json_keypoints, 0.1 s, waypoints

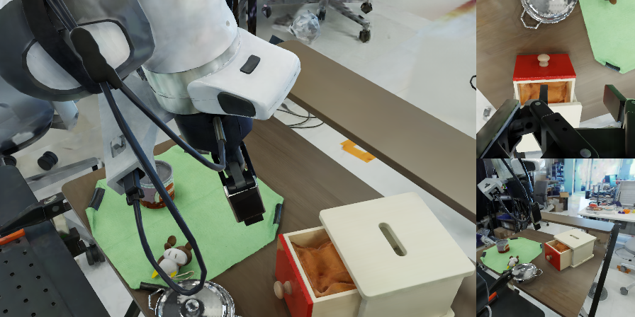R 511 -90 213, 26 -2 -96, 33 94 7, 63. Camera 271 -428 614, 43 63 -64, 83 -56 0
{"arm": {"points": [479.6, -87.3, 328.6, 497.7, -128.5, 209.9, 524.6, -50.5, 215.7]}}

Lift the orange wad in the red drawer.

{"arm": {"points": [503.1, -105.2, 296.9, 524.5, -150.4, 180.2, 550.8, -71.9, 184.1]}}
